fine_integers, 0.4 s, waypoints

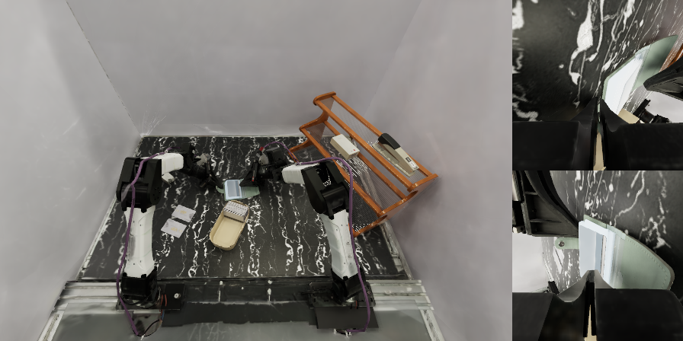R 429 23 36, 22 84 -49, 12 -53 -84, 0. L 435 128 11, 13 -72 -68, 17 -66 73, 0. Camera -110 -20 812, 62 -2 -79, -1 -100 1
42949,2310,3618,-21001,20,-3153,0,43544,12840,1068,23018,2652,663,0

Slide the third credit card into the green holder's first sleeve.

42949,2310,3618,-21001,20,-3153,0,44549,12655,2470,22608,2429,1165,0
